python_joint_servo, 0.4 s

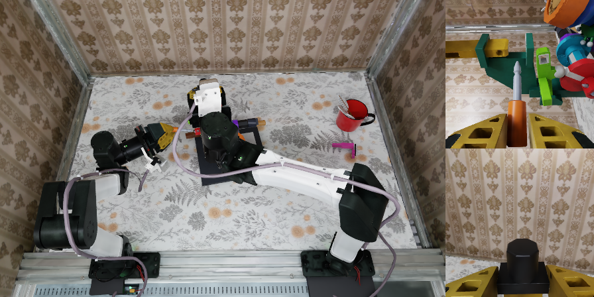R joints 59 98 79 21 51 -3, 352 57 364, 98 17 1, 17 -98 3, 34. L joints -1 85 26 63 63 87, 330 166 215, 48 -88 2, 1 -2 -100, 14. Camera -161 0 965, 50 2 -87, 0 -100 -2
right.servo_j([1.022, 1.708, 1.370, 0.368, 0.884, -0.058])
right.gripper.move(0.034)
left.servo_j([-0.019, 1.487, 0.460, 1.094, 1.107, 1.527])
left.gripper.move(0.014)

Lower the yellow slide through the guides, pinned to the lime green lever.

right.servo_j([1.017, 1.717, 1.290, 0.460, 0.880, -0.051])
right.gripper.move(0.028)
left.gripper.move(0.007)
